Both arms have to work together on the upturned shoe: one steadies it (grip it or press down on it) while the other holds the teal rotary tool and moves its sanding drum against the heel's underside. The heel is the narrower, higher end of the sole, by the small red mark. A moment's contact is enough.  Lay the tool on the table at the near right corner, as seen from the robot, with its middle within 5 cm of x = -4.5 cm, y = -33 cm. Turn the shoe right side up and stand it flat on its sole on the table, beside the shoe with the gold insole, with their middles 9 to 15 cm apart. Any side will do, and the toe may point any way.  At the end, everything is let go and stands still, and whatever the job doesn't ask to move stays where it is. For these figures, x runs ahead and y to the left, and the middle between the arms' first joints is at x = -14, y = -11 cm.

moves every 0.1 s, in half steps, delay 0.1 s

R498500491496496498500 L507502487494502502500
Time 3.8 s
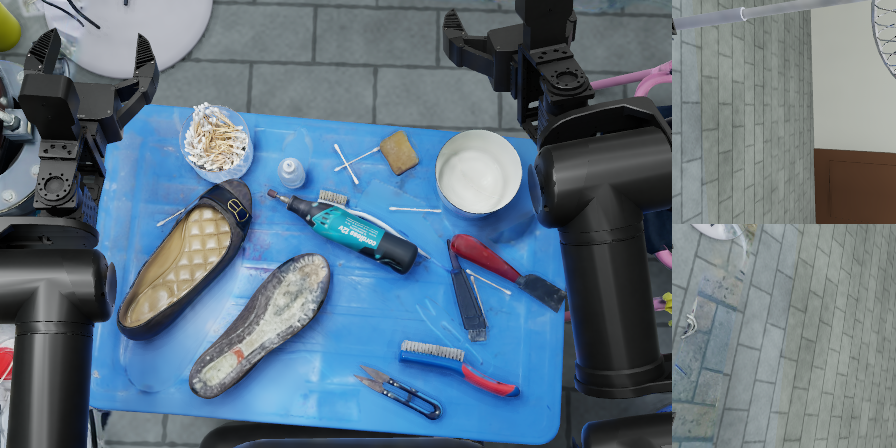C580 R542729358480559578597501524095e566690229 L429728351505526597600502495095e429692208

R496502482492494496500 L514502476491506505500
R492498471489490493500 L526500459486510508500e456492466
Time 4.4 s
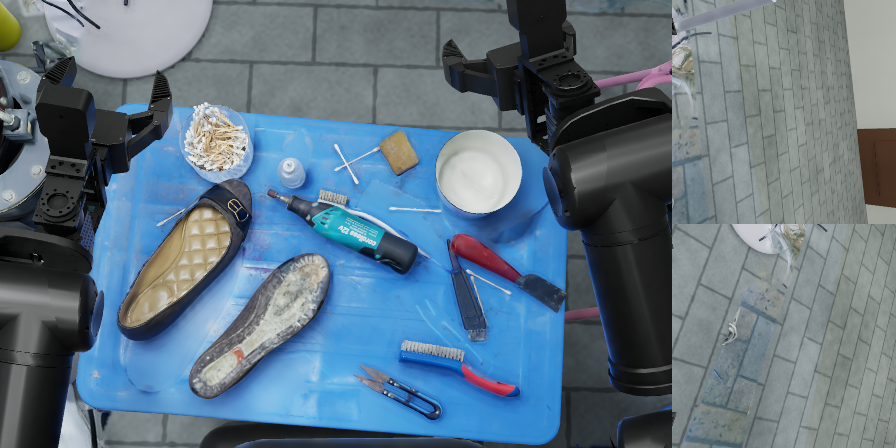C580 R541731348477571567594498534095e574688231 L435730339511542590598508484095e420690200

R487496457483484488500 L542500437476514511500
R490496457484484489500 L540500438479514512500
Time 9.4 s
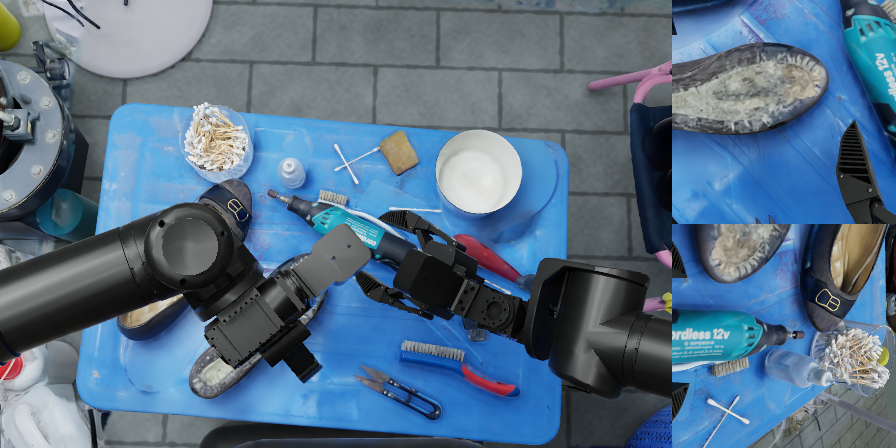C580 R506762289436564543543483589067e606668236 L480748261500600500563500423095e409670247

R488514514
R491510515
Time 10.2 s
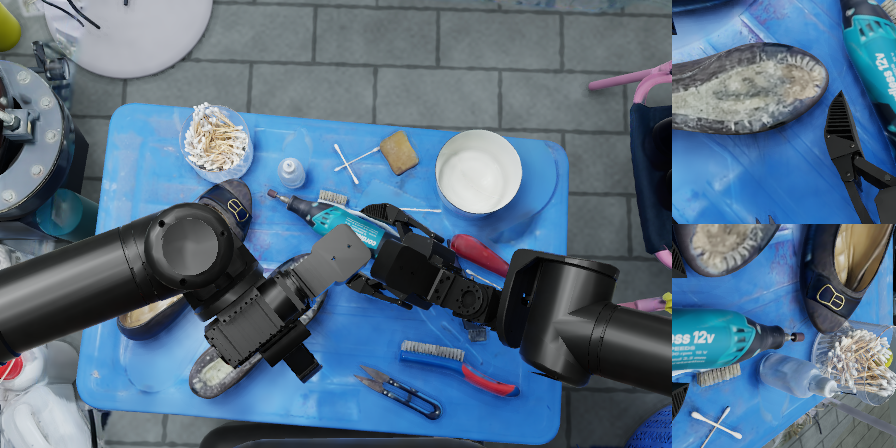C580 R501768292436564543543483589067e600673238 L480748261500600500563500423095e409670247

R493506511
R498502507
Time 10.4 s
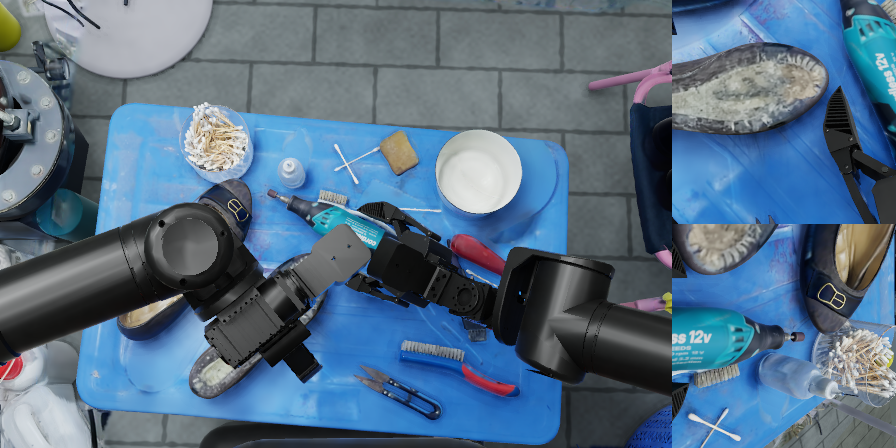C580 R500769293436564543543483589067e599674238 L480748261500600500563500423095e409670247

R501500504
R501498504
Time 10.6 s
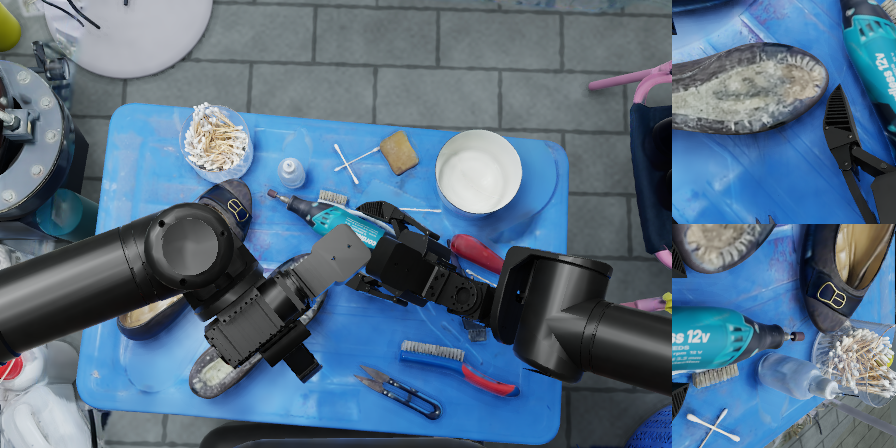C580 R500769293436564543543483589067e598674238 L480748261500600500563500423095e409670247

R501498504
R501498504
R501498504
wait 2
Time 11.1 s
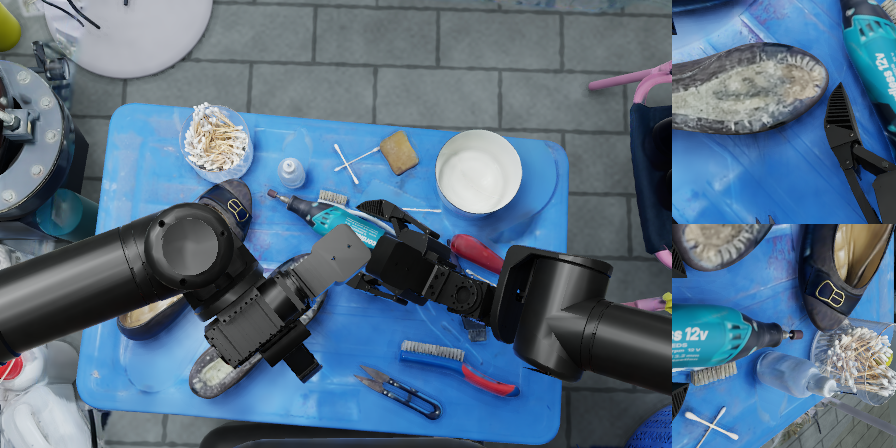C580 R500769293436563543543483589067e598674238 L480748261500600500563500423095e409670247

hold
hold
R500500500500500500460
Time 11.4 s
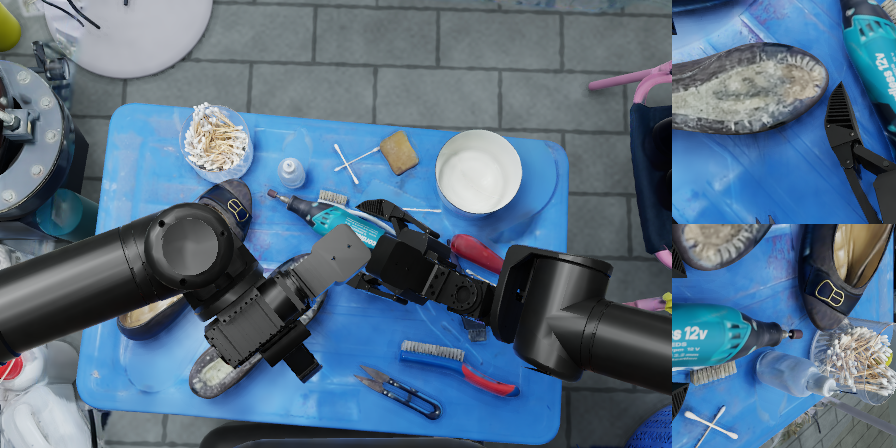C580 R500769293436563543543483589067e598674238 L480748261500600500563500423095e409670247

R500500500500500500460
R500500500500500500460
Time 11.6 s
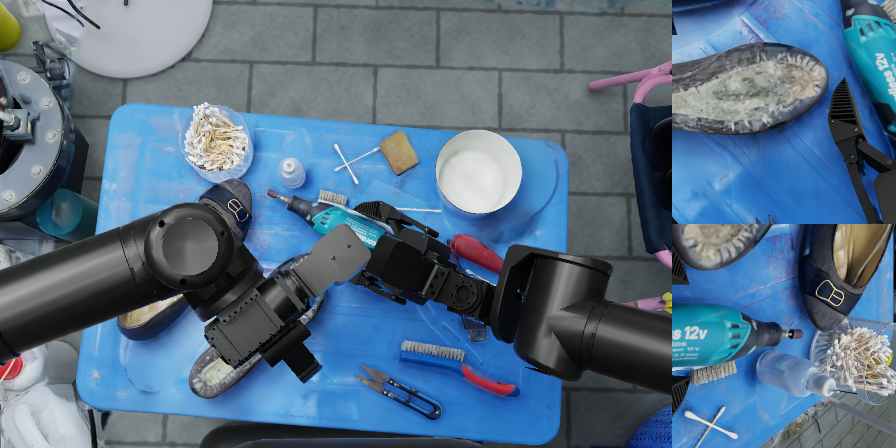C580 R500768293436563543543483589052e598674238 L480748261500600500563500423095e409670247

R502502499500500500460
R502502499500500500460
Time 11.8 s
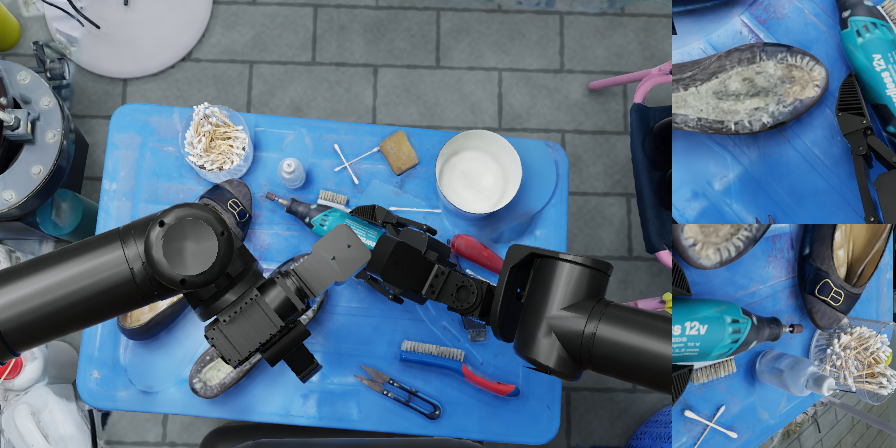C580 R500768293436563543543483589045e598674238 L480748261500600500563500423095e409670247

R502500499500500500460
hold
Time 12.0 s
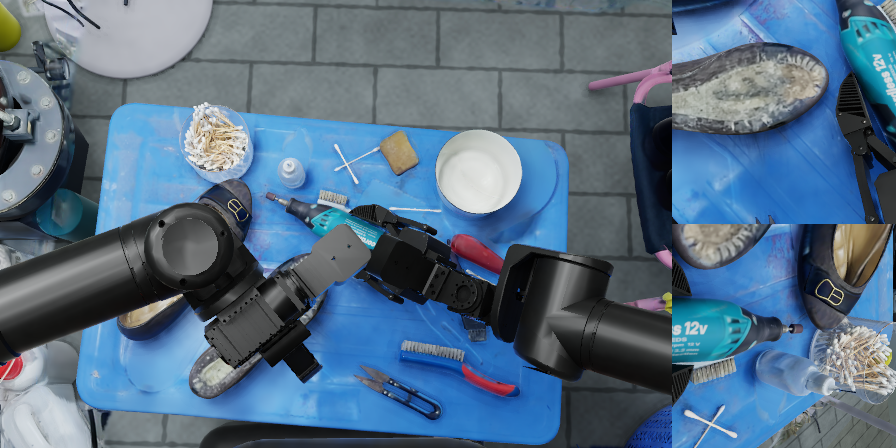C580 R500768294436563543543483589045e598674238 L480748261500600500563500423095e409670247

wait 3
R511488494
R523478487500498500490
R534462481499496498490
